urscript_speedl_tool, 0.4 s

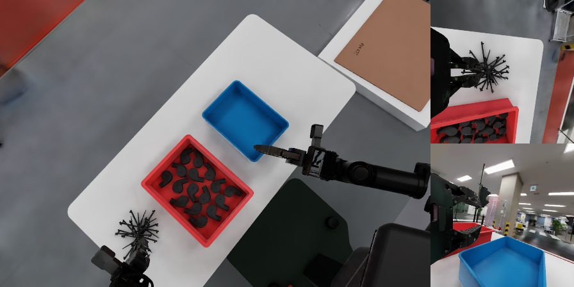R 122 910 202, -97 -2 26, 3 98 19, 56. L -286 1030 -122, -14 90 40, 67 -21 71, 5. Camera 1098, -2 97 23, 100 2 0

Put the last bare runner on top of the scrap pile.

speedl(in_tool([0.000, 0.000, 0.000, 0.00, 0.00, 0.00]), a=5) # right
rq_move(104) # right
speedl(in_tool([0.000, 0.000, 0.000, 0.00, 0.00, 0.00]), a=5) # left
rq_move(202) # left
